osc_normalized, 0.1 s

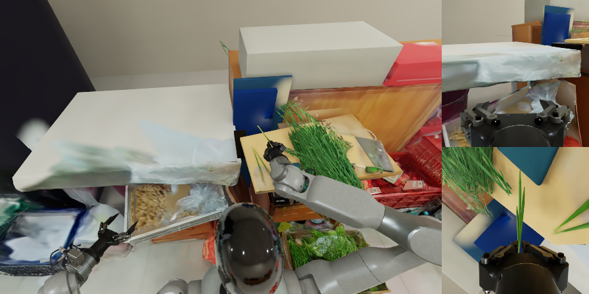R 535 -182 864, 94 -5 -33, -18 75 -64, 6. L 307 446 695, 88 -40 -25, -41 -91 1, 97. Camera -117 50 1527, 69 -2 -72, -6 -100 -3

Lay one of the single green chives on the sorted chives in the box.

[-0.147, 0.070, 0.003, -0.043, -0.011, 0.174, 0.94, 0.000, 0.000, 0.000, 0.000, 0.000, 0.000, -1.00]
